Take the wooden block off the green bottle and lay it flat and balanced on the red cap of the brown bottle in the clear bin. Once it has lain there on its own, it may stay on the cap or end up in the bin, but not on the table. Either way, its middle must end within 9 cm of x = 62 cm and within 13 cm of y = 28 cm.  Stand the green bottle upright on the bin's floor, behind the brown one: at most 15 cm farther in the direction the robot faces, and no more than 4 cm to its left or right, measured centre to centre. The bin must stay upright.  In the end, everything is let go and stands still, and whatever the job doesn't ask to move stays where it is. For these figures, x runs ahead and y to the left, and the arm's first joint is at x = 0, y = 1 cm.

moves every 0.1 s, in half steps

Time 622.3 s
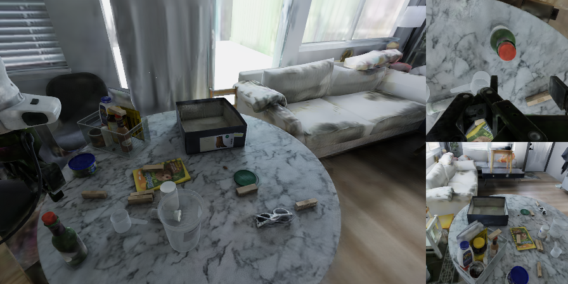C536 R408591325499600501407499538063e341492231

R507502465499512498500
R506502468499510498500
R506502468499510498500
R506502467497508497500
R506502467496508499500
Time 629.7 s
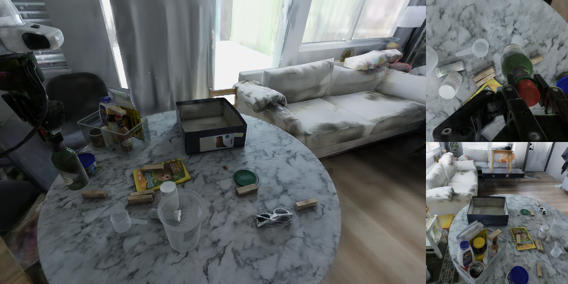C536 R413565343500600503408499539027e371494228

R535498608492510500490
R535498608492510500490e531430631
R535498608492510500490
R535500608492510498490
R537500608492508498490
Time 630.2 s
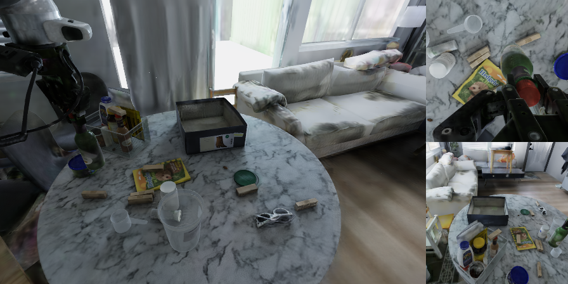C536 R416565361499600503409498541027e376483247

R537500608494506499490
R537500608494506499490
R537498608495504497490
R539498609493504496490
R539498609493502496490
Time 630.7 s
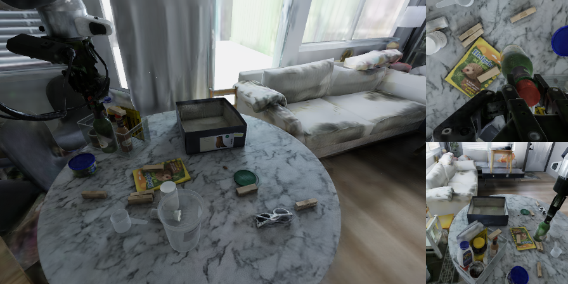C536 R419565379498600503409497542027e377478267

R539500609493502496490
R541500609493502494490
R540498611493502494490
R540498611493502494490
R540496611494502492490
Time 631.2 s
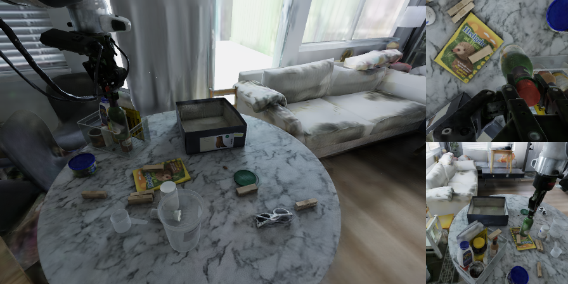C536 R423565397496600503410495543027e372477289

R541496609492502492490
R539496607492502492490
R538496604490502491490
R539496602489502493490
R541494601489502493490
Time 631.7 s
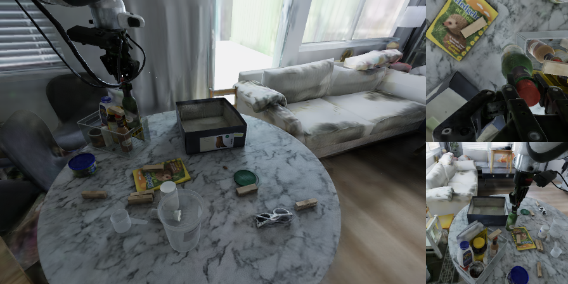C536 R427565416497600504410496543027e366482311

R532494603489500493490e501572628
R524496603489500493490e509576620
R500496599491500496490
R482496590491502496490
R482494564491502496490
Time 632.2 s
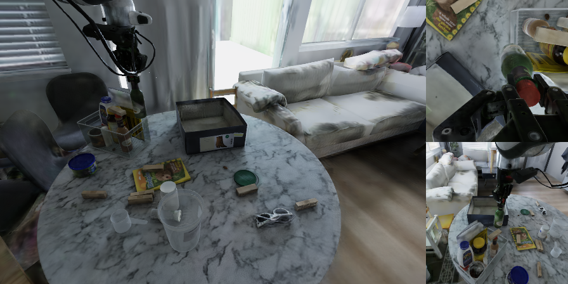C536 R427566434498600503409497541027e367492328

R470492546493504496490
R466492531493506496490
R462490521493508496490
R464490514493510496490
R467490508495510497490
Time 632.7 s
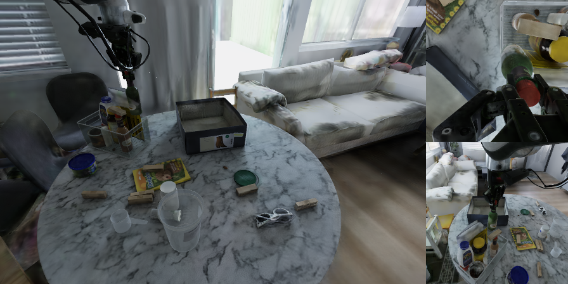C536 R420566440498600502408497539027e365495332

R472492505495510497490
R477492502493510496490
R478492499493510496490
R478492499493510496490
R478492499495508495490
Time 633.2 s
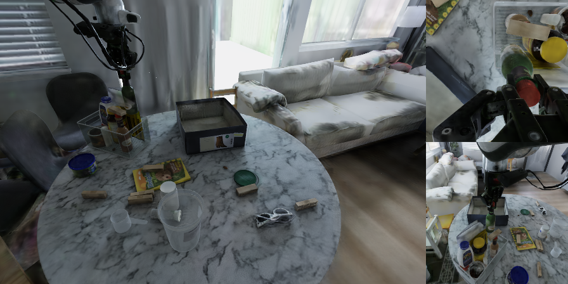C536 R416566441498600502408497540027e364495332

R482492498495508495490
R487492495495508495490
R494492492495510495490
R498492491495510495490
R500492490495510495490
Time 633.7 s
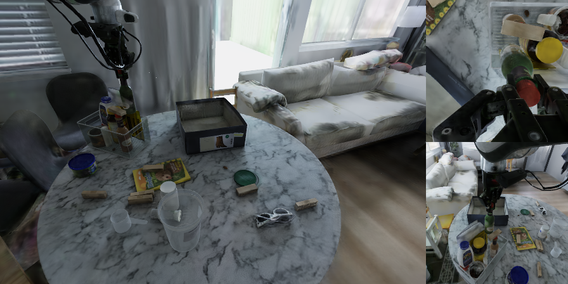C536 R414566442498600502408497540027e363495332

R500492490495510495490
R500492490495508495490
R502492490495504495490
R502494490495502497490
R502494492
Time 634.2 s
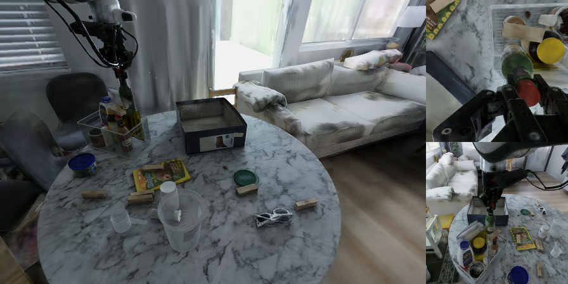C536 R414565441500600500410500543027e363495332

R503496497
hold
hold
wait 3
R501522502
R501542502
